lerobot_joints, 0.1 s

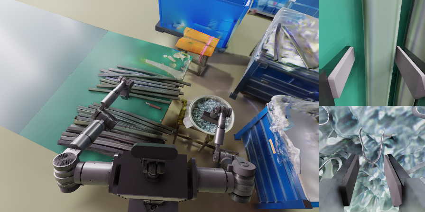R joints 129 -81 -84 -67 2 100 10, 532 -421 -54, 12 -5 -99, -35 -94 0, 24. L joints -145 -99 126 -32 -21 73 -108, 721 264 18, 21 -4 -98, 96 -16 21, 40. Camera -127 -9 1345, 49 0 -87, 5 -100 3
{"right_j1.pos": 129.4, "right_j2.pos": -80.7, "right_j3.pos": -83.7, "right_j4.pos": -67.2, "right_j5.pos": 1.7, "right_j6.pos": 100.3, "right_j7.pos": 10.0, "right_grip.pos": 30, "left_j1.pos": -145.0, "left_j2.pos": -98.5, "left_j3.pos": 126.3, "left_j4.pos": -32.5, "left_j5.pos": -21.4, "left_j6.pos": 72.7, "left_j7.pos": -107.5, "left_grip.pos": 49}

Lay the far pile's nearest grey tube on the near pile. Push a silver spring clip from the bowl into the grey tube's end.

{"right_j1.pos": 129.4, "right_j2.pos": -80.7, "right_j3.pos": -83.7, "right_j4.pos": -67.2, "right_j5.pos": 1.7, "right_j6.pos": 100.3, "right_j7.pos": 10.0, "right_grip.pos": 30, "left_j1.pos": -145.2, "left_j2.pos": -98.5, "left_j3.pos": 126.3, "left_j4.pos": -32.1, "left_j5.pos": -21.4, "left_j6.pos": 72.6, "left_j7.pos": -107.6, "left_grip.pos": 38}
